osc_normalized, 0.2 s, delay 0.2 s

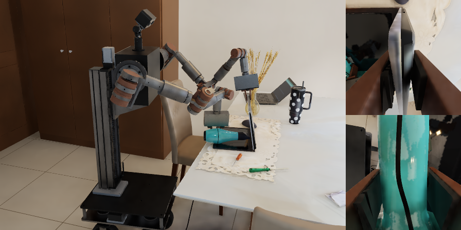R 514 81 42, -3 17 -99, 98 19 0, 39. L 699 248 224, 19 -26 -95, 98 0 20, 15. Base. Camera 636 -1884 873, -18 92 -34, 98 19 0

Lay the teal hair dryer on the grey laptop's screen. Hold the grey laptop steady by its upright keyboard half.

[0.000, 0.000, 0.000, 0.001, 0.002, -0.010, -0.57, 0.000, 0.000, 0.000, 0.000, 0.000, 0.000, 1.00, 0.000, 0.000, 0.000]
